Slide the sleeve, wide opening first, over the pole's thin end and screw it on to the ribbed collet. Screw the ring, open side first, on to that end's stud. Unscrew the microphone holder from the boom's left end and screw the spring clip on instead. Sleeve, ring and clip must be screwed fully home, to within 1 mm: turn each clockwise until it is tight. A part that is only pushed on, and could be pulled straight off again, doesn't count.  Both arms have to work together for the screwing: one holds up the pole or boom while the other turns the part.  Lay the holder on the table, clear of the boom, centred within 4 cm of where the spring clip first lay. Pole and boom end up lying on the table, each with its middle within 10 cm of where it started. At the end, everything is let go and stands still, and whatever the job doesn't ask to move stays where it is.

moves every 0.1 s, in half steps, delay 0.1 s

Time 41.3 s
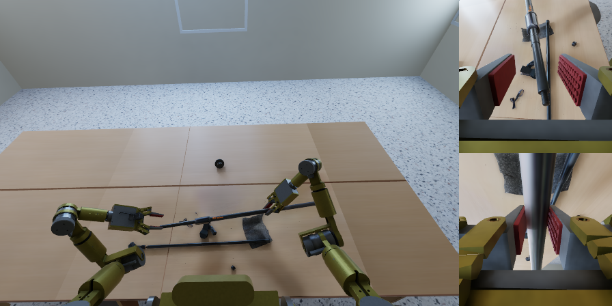C545 R537756399448584487522498403022e595720347 L419727371577562518504522403039e374739330

L613512491535562530505
L617528482534566528500e530478526
L620540476534568528500e531480522
L612558470532566527500
L610566466532568524500
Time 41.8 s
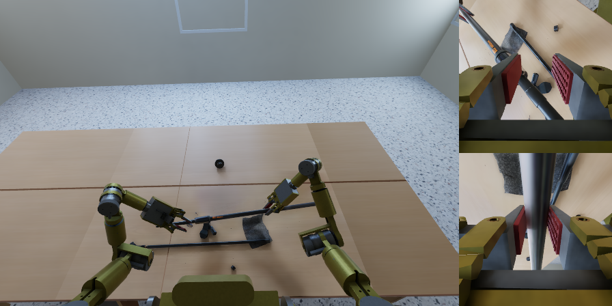C545 R537756399448584487521498402022e595720347 L449734368561579499442545432034e384731338

L603580461530568523500
L596590458529566522500e522496507
L587598453525564520500e514496505
L577606453524564518500
L572612452522564517500
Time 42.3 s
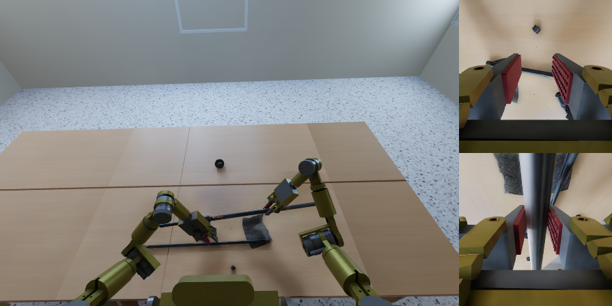C545 R537756399448584487521498402022e595720347 L475756359540591492408540497034e394729341

L569614450522562517500
L558604454519556515500
L549592457514550511500
L531566466510534507500
L518542476504520505500e524524478
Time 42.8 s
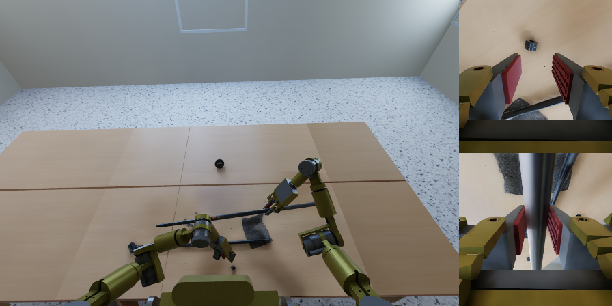C545 R537756399448584487521498402022e595720347 L490782350523597495417522552034e405731339

L509524485499508502500e517522481
L507510485
L502506491
L502508491
L500508490
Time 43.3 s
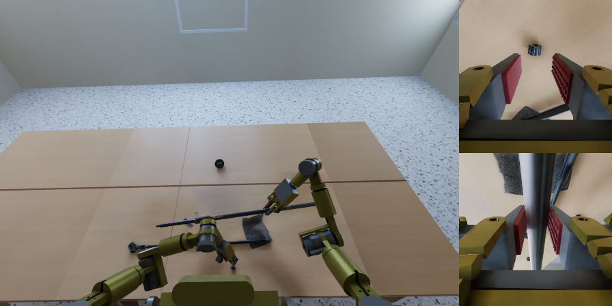C545 R537756399448584487521498402022e595720347 L492785348521598495421520557034e408733336

L499504494
hold
hold
L500506497500504500500
L502510497500508500500
L505522494500512500500
